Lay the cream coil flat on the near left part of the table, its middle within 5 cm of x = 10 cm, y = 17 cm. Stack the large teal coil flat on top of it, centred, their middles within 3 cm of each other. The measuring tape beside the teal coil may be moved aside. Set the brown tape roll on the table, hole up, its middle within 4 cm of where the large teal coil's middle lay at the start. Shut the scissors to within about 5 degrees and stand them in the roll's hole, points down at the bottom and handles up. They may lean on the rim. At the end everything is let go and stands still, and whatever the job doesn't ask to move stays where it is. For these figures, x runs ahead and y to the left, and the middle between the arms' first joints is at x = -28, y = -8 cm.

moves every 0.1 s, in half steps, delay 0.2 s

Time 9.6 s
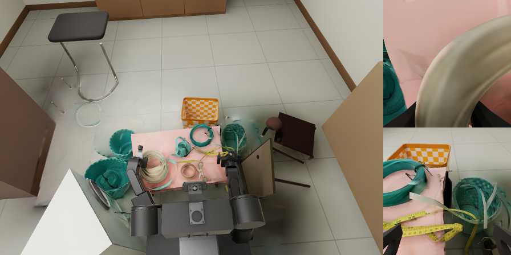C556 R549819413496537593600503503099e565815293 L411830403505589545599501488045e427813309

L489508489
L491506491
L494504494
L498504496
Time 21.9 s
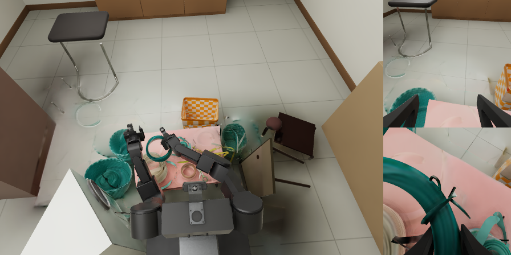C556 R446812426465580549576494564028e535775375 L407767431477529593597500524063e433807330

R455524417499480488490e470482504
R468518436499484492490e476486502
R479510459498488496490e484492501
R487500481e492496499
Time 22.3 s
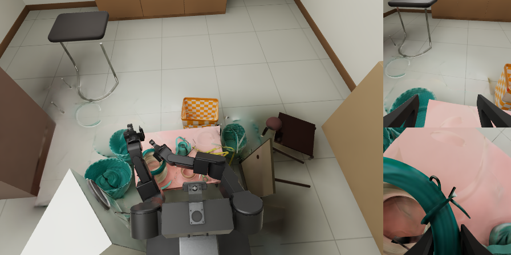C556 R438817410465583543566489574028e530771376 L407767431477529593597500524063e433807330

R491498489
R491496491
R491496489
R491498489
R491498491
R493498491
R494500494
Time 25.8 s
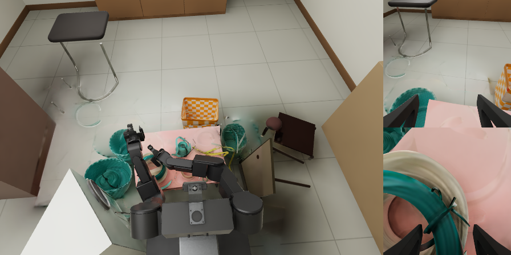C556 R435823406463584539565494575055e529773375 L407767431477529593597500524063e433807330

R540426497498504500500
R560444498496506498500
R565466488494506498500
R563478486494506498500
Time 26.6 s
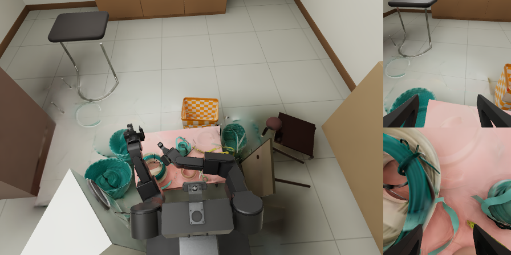C556 R458814401473591531575500567055e546771378 L407767431477529593597500524063e433807330

R571492483494504496500
R567496480494502496500
R565506480496500498500e558480506
R566516478498500498500e560482502
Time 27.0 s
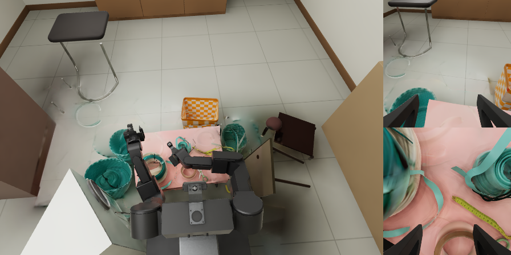C556 R472814398477594527578501563055e557769379 L407767431477529593597500524063e433807330

R569518482
R559516486
R553524481
R546530475e543502487
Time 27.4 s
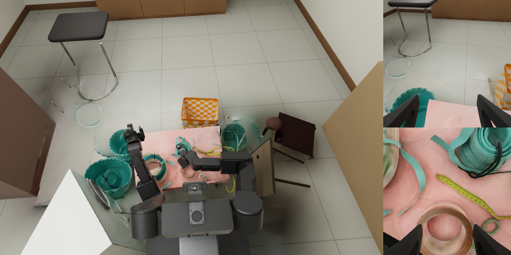C556 R484817397479594527579500562055e567769378 L407767431477529593597500524063e433807330

R537524480e535496492
R525510488
R521506491
R519510487
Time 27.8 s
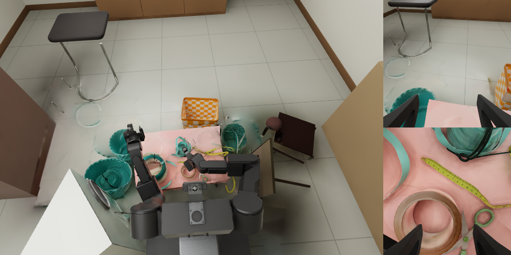C556 R491822395479594527578500562055e575769375 L407767431477529593597500524063e433807330

R519512485
R517510485
R515508487
R515510487
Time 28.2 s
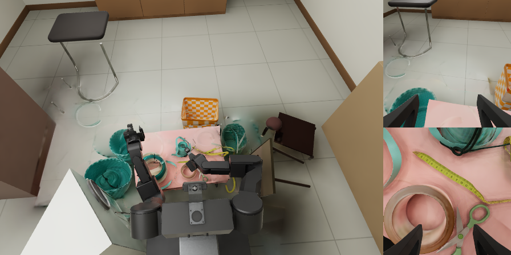C556 R494824394479594527578500562055e578770374 L407767431477529593597500524063e433807330

R517510487
R513506489
R507504490
R503502490
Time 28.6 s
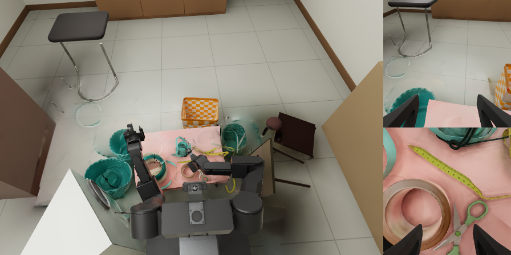C556 R497825393479594527579500562055e579770373 L407767431477529593597500524063e433807330

R503502490
R501502490
R503502492
R502502494
hold
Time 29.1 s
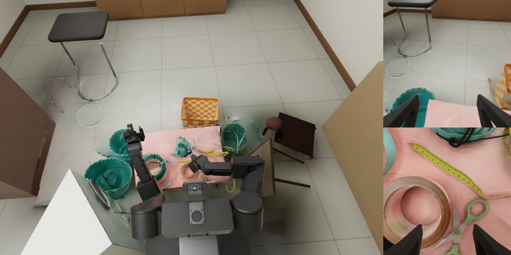C556 R497825393479594527578500563055e580770373 L407767431477529593597500524063e433807330

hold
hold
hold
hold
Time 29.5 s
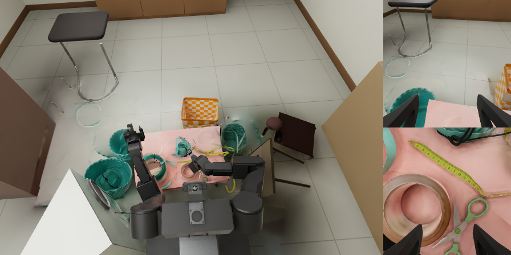C556 R497825392479594527578500563055e580770372 L407767431477529593597500524063e433807330

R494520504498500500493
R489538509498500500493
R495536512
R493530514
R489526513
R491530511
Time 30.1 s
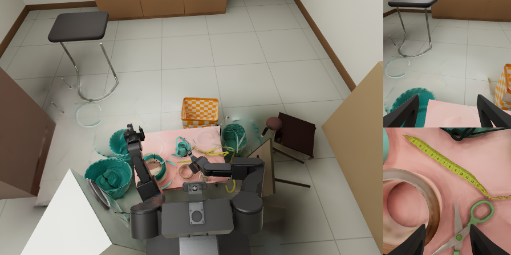C556 R496831393478594526577500563048e579772371 L407767431477529593597500524063e433807330

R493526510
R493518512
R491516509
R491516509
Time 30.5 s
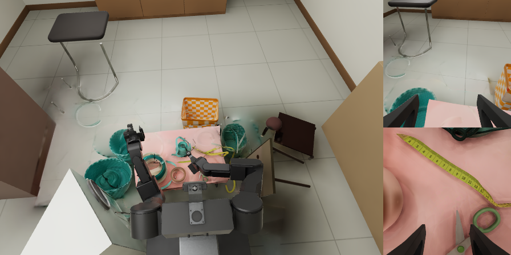C556 R495835394478594526577500563048e578774371 L407767431477529593597500524063e433807330

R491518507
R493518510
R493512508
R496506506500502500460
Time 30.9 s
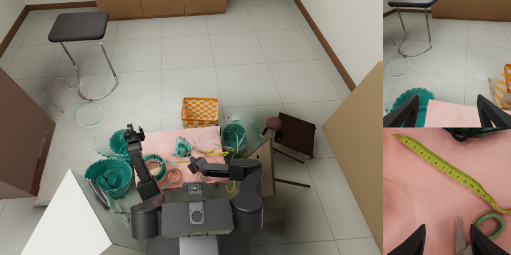C556 R495838395478594526577500563048e577775371 L407767431477529593597500524063e433807330

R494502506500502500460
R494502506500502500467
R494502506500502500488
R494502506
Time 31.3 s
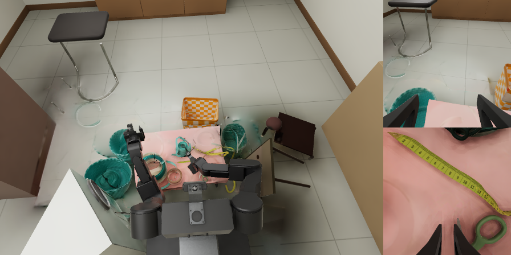C556 R495839395478594526578500563000e576776371 L407767431477529593597500524063e433807330

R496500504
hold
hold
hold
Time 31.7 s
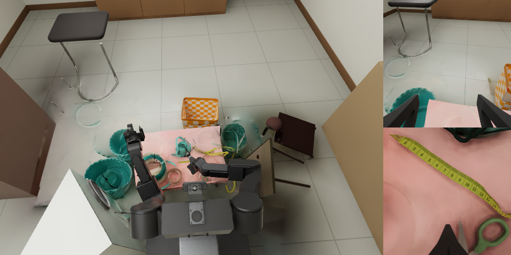C556 R494839395480594526578500562003e575776371 L407767431477529593597500524063e433807330

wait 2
R492480495500500500521
R485458491500500500521
R459434481504496502540
R439416478506494504530
R432434474506492506518
R440458474506492504500
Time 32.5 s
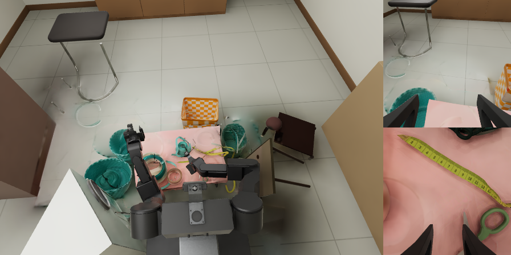C556 R488830391481595525580500561047e570775373 L407767431477529593597500524063e433807330

R458478473
R465478484504496502500
R476478494504496502500
R482480497504496500500
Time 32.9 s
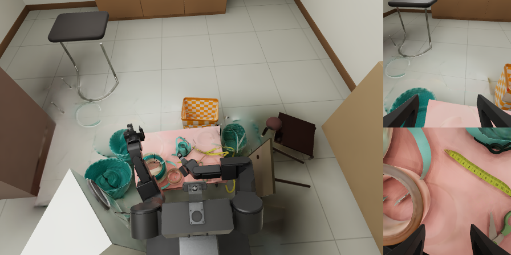C556 R480828386480595524579501562049e563774375 L407767431477529593597500524063e433807330

R482482497506498500500
R478482497506496502500
R480484495
R486484497
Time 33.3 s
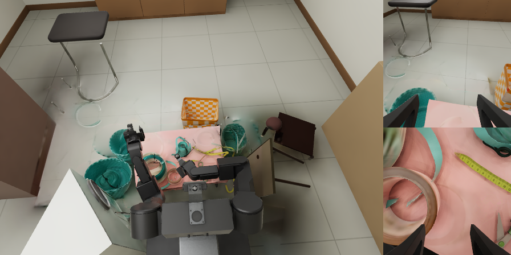C556 R477827385479595525579501562049e560774376 L407767431477529593597500524063e433807330

R486486497e483480515
R484484497e481478515
R490482501
R494484504
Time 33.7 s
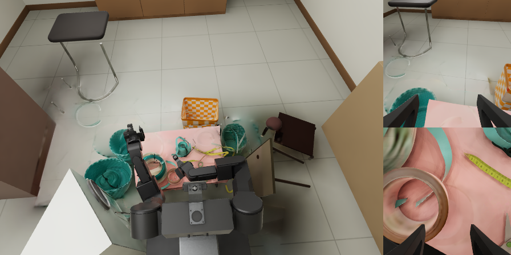C556 R476827383480595524579501562049e557774376 L407767431477529593597500524063e433807330

R498488504
R498488504
R498490504
R500492504
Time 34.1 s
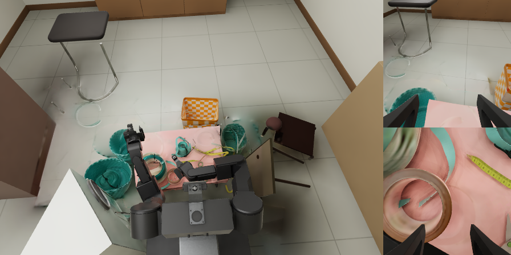C556 R475825383479595525578501563049e556773377 L407767431477529593597500524063e433807330

hold
hold
hold
hold
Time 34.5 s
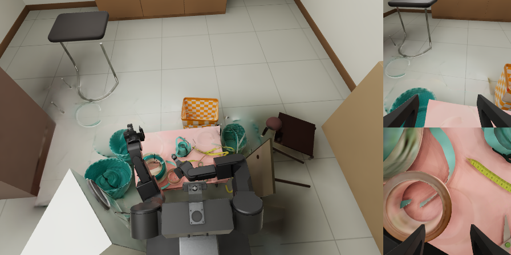C556 R474825383479594526578500563049e556772378 L407767431477529593597500524063e433807330

R493522508
R487540513
R495544512496506498500
R498548502494506498500
R494542500
R494540504494504498500
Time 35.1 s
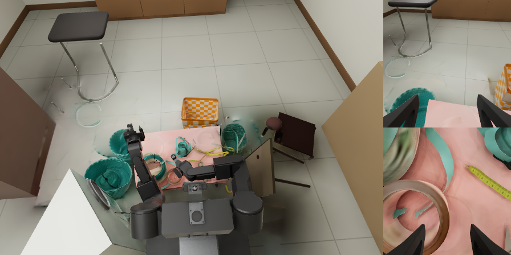C556 R473830386478593528577499564049e555774377 L407767431477529593597500524063e433807330

R496534502494504498500
R496528502
R498528500
R496528498
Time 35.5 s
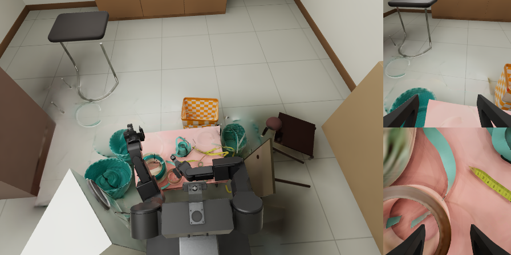C556 R472834388479594528577498564049e554776375 L407767431477529593597500524063e433807330

R498528498
R498528498
R498522496
R500518494496504500460
